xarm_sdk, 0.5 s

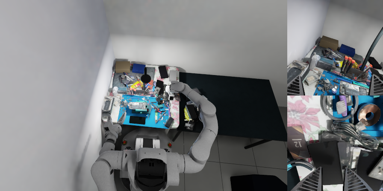R 695 -184 71, 43 -4 -90, 6 100 -1, 39. L 360 249 250, 94 -3 -35, 9 -94 32, 119. Camera -100 38 1399, 48 2 -87, 5 -100 1
right.set_servo_cartesian([694.9, -184.4, 70.6, -179.1, 25.7, 177.2])
right.set_gripper_position(274)
left.set_servo_cartesian([360.3, 249.4, 249.6, 137.7, -61.8, 44.3])
left.set_gripper_position(840)

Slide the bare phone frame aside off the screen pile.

right.set_servo_cartesian([726.3, -189.9, 54.5, -176.7, 31.4, 184.3])
right.set_gripper_position(357)
